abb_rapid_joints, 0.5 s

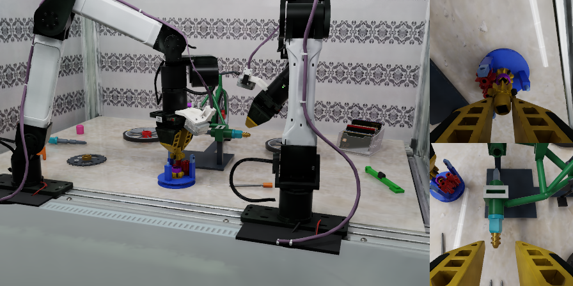R joints 10 98 73 -58 -40 -81, 304 -143 126, -3 64 -77, 100 6 1, 32. L joints -65 104 80 -64 0 48, 148 -2 88, 2 -2 -100, -92 38 -2, 17. Camera -865 -412 398, 92 29 -27, 30 -95 1
T_ROB_R: MoveAbsJ [10.4,98.1,72.6,-58.2,-40.1,-81.4], vmax, fine, tool0;
T_ROB_R: g_MoveTo 31.7;
T_ROB_L: MoveAbsJ [-65.0,103.9,79.9,-63.8,0.2,48.4], vmax, fine, tool0;
T_ROB_L: g_MoveTo 16.5;

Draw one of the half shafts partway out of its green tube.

T_ROB_R: g_MoveTo 32.9;
T_ROB_L: MoveAbsJ [-65.0,104.8,79.9,-63.8,0.2,49.6], vmax, fine, tool0;
T_ROB_L: g_MoveTo 0.0;
